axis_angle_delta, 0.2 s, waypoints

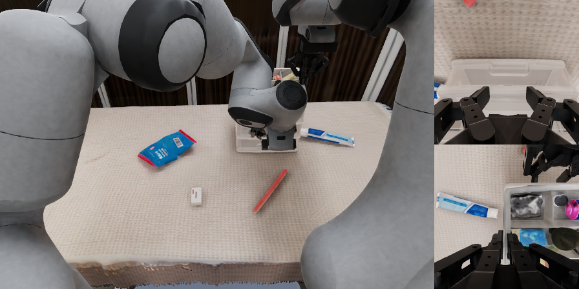R 645 -268 232, 0 0 -100, -2 100 0, 5. L 558 -165 82, 57 1 -82, -2 100 0, 54. Camera -153 -36 675, 75 5 -66, 4 -100 -3

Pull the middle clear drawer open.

right position: 0.0 0.0 0.0; gripper: 0.0
left position: -0.4 0.1 0.3; rotation: 0.17 -0.98 -0.03 0.5; gripper: 6.1
